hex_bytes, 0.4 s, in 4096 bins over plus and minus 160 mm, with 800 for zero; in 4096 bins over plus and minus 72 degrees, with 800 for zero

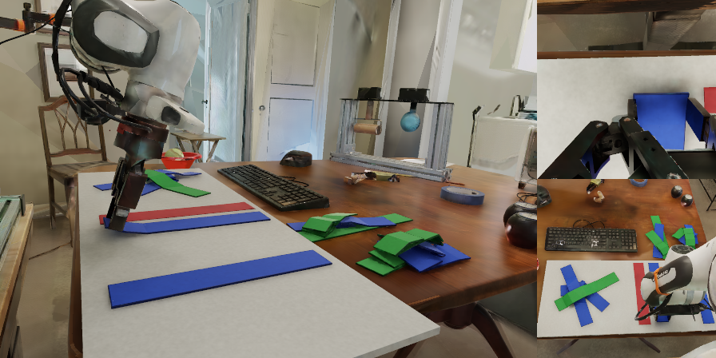R -237 205 560, -27 95 -16, -46 2 89, 49. Camera 249, 1 22 98, 100 -5 0

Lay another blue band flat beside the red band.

7FD7FF802802804801982
